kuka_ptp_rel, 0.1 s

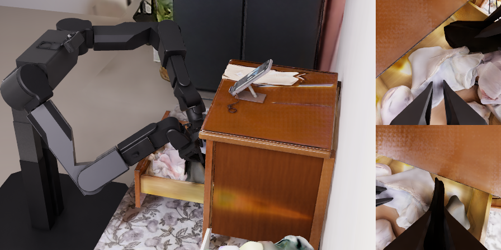R joints -41 12 34 -87 -26 -14 80, 676 -78 264, 54 21 -81, 35 -94 -1, 16. L joints 84 -26 -109 85 93 15 -31, 662 42 249, 41 -41 -81, -70 -71 0, 19. Torso joints 168. Base. Camera 1041 -1727 1509, -20 81 -55, 97 24 0

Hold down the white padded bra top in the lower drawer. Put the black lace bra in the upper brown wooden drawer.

R: PTP_REL {A1 -1.53, A2 1.25, A3 0.74, A4 -0.90, A5 -3.92, A6 0.46, A7 0.71}
R: GRIP(0.0)
L: GRIP(19.2)
